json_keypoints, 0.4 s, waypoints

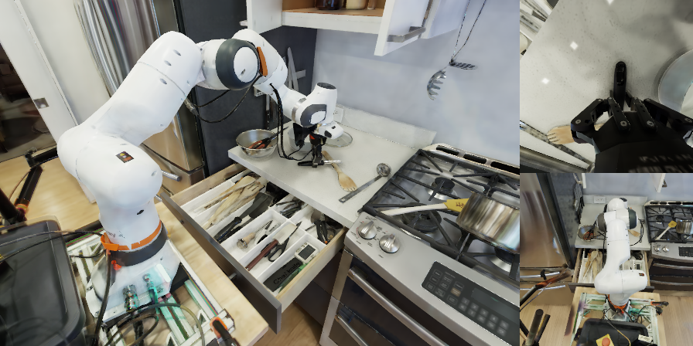R 734 53 15, 6 7 -100, 67 74 9, 27. Camera -37 -506 632, 52 62 -58, 76 -65 -2
{"arm": {"points": [727.6, 45.3, 134.2, 718.7, 35.8, 12.6, 750.0, 70.5, 16.7]}}

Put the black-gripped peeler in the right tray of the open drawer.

{"arm": {"points": [727.1, 46.0, 136.4, 727.1, 46.1, 15.9, 740.5, 60.9, 17.6]}}
